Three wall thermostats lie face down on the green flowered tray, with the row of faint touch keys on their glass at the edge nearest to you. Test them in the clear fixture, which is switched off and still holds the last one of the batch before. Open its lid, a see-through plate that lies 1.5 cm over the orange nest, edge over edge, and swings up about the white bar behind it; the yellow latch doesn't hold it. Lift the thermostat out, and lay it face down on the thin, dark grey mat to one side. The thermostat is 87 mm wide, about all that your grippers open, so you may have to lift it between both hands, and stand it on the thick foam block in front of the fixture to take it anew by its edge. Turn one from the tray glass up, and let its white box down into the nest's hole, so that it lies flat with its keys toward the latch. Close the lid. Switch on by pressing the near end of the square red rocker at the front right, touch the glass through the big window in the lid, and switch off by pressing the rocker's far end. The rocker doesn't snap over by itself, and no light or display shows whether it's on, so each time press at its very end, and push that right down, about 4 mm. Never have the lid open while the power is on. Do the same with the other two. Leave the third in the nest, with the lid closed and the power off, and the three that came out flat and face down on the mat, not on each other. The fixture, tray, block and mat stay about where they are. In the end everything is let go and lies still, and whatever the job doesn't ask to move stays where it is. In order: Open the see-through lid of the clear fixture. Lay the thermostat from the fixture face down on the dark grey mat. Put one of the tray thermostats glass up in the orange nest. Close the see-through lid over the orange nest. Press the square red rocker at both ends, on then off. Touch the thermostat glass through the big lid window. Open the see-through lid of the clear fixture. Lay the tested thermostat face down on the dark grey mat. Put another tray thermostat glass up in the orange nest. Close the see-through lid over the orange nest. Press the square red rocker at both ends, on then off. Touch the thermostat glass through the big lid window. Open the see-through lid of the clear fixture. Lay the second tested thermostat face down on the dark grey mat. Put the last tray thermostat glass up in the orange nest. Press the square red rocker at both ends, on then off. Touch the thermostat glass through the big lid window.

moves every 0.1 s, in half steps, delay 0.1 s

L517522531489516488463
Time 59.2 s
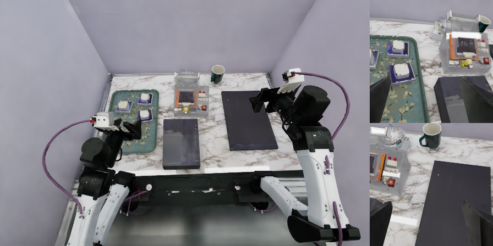C561 R575624356479526594598503521088 L442636336515500599597478486088

L532544563479532476463
L548562589471548464473
L573562596471564456500
L592542587480572451500
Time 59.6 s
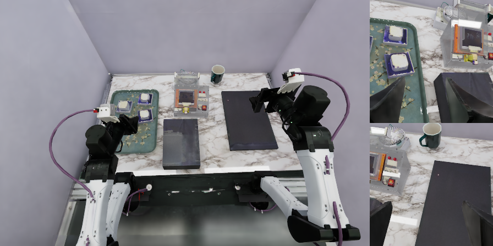C561 R575624356479526594598503521088 L442650348523519595592463485051

L593518583489572448500
L583508584493568447500
L575508586491564449500
L570498587494562449500
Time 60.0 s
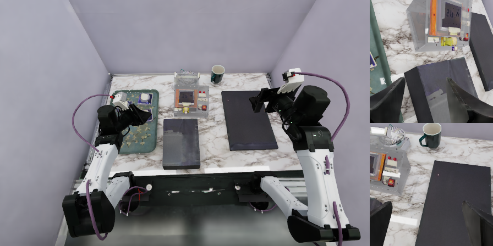C561 R575624356479526594598503521088 L453666362555528578571435473051

L569484591498562450500
L566478594501562450500
L565486593498562450500
L566492583495560453500
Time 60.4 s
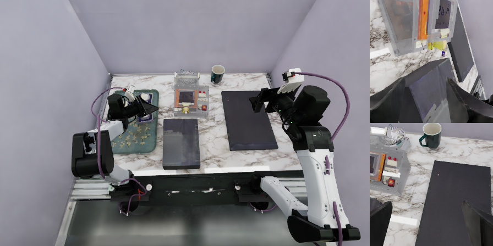C561 R575624356479526594598503521088 L460674379578520560545416469051

L571498573494558457500
L577490547500546467500
L579482525505534479500
L576470504511520488500
